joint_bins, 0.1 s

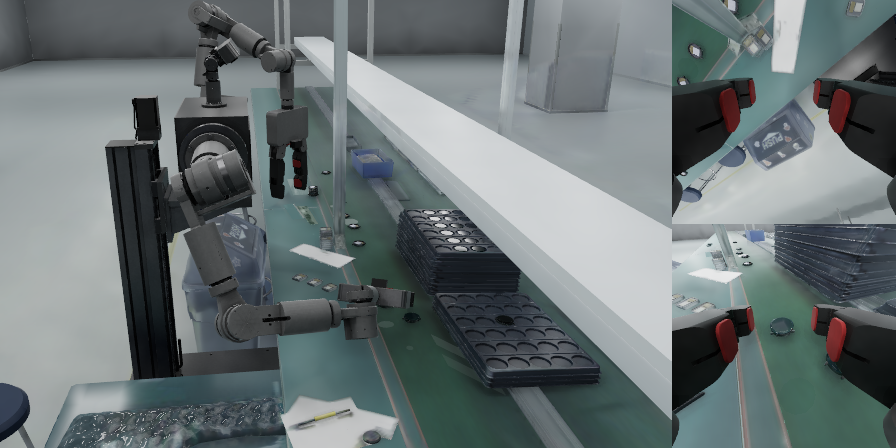R joints 111 -68 65 71 -90 55 -78, 470 -104 32, 33 83 -44, 93 -38 -1, 106. L joints 98 -75 57 117 19 66 2, 223 402 216, -1 0 -100, -70 -71 1, 106. Camera 94 -1768 879, 13 93 -34, 99 -13 0

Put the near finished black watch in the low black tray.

128 128 128 128 128 128 127 254 128 128 128 128 128 128 128 254
